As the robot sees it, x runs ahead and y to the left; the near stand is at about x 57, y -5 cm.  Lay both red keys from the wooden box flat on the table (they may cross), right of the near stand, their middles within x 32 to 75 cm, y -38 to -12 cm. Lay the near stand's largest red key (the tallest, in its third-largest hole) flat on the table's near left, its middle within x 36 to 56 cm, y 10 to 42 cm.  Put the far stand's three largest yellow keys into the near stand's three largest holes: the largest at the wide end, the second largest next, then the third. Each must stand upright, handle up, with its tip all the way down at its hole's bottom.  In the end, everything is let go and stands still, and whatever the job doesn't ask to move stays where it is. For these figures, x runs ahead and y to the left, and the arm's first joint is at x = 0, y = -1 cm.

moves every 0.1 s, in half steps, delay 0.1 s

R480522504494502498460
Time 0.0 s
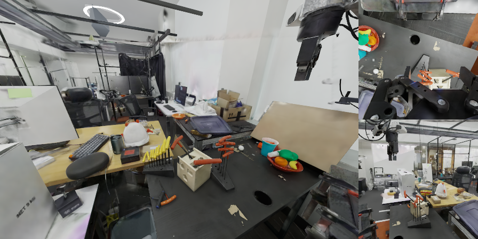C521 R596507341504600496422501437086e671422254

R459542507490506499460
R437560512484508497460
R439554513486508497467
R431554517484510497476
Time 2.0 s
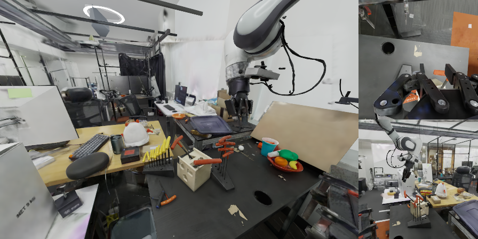C521 R559547348508593463412489454040e629427299

R428550514482512496500
R420554513480512495500
R433544511482510496500
R430548512483510494500
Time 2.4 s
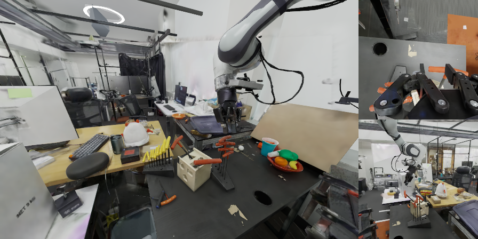C521 R551556350507590456410487458040e621434307

R426550513480510495500
R422552514480512495500
R430544512482510496500
R437540512484510497500
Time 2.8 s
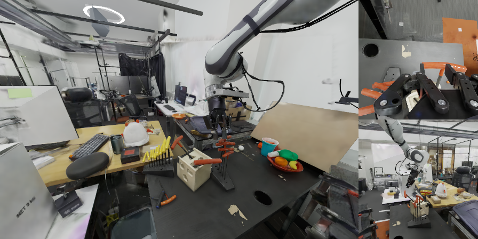C521 R543564351507586449408486463040e613443315

R443534512484508497500
R448526510486508497500
R453520509488508498500
R459514507488508498500
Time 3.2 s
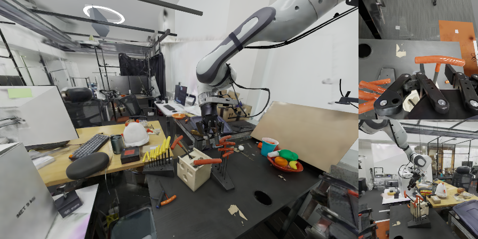C521 R537571352507583445407486466040e608452320

R464510507490506499500
R468506506491506497500
R471504505492506497500
R472504503492506499500
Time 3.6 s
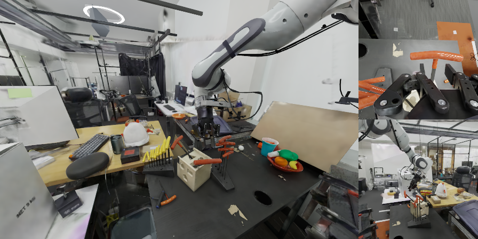C521 R533574353507581442406486468040e605457323

R472504501492506499500
R477500501492506499500
R483496501494506500500
R485492499494504500500
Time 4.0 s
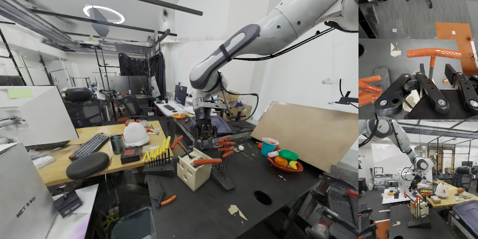C521 R531576354507580441406485469040e604461324

R487490500494504500500
R490488499494504500500
R490488499496504501500
R492490499
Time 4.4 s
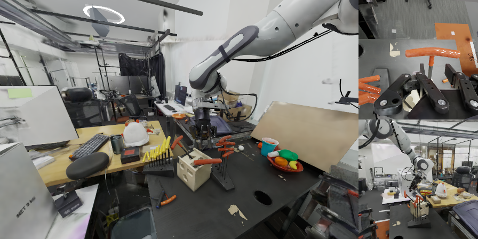C521 R530576354507580440406485470040e603462324

R496494501
hold
hold
hold
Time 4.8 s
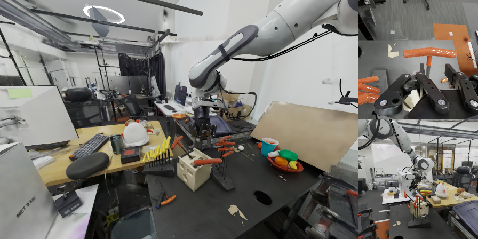C521 R529575354506579439406484471040e604462325

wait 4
R499528489
R498550480
R497558478
R498562474
R498558474
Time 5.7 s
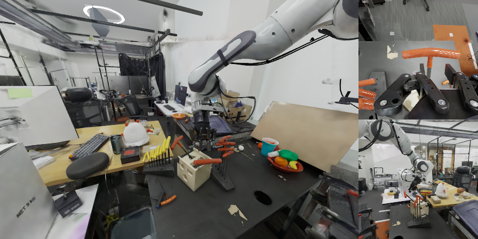C521 R529580351506578438405485471040e603464326

R499548477
R500538481
R501530484
R503524486
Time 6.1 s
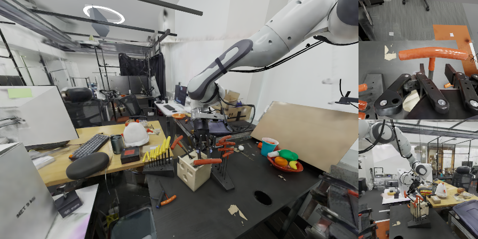C521 R529587348506578437405485472040e601467326

R504522487
R504522487
R505524485
R505524485
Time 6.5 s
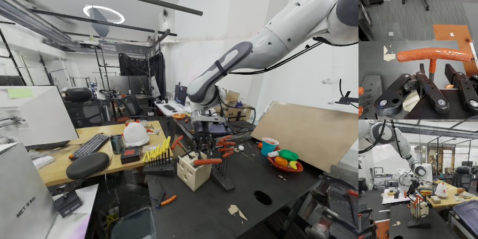C521 R529589347506578437405485472040e601467326

R504520489
R503514492
R504510495
R503508497
